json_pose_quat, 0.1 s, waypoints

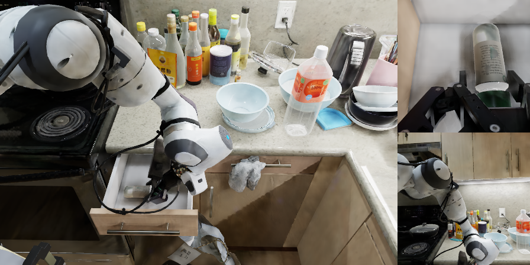R 469 -33 -99, -23 65 -72, 94 33 0, 54. Camera 33 -372 655, 68 26 -68, 35 -94 0
{"arm": {"position": [0.469, -0.033, -0.099], "rotation": [0.304, -0.536, -0.758, -0.215], "gripper": 0.054}}

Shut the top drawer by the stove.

{"arm": {"position": [0.469, -0.036, -0.092], "rotation": [0.303, -0.532, -0.762, -0.214]}}
